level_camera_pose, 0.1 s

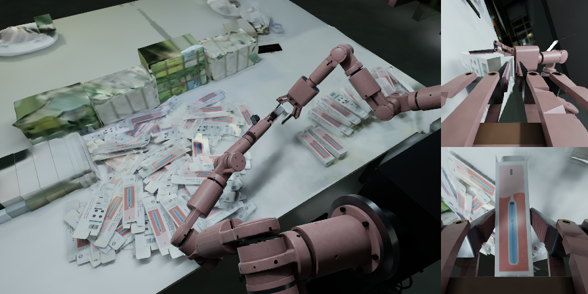R 249 833 861, -48 88 -3, 68 35 -64, 50. L 222 733 785, 65 1 76, 28 -93 -23, 13. Camera 962, 0 77 64, 100 0 0
R562708465452588497568535436050 L555683446565501576528407477013

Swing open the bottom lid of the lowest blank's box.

R562707465451587497568536436037 L555683445564508576533407482026
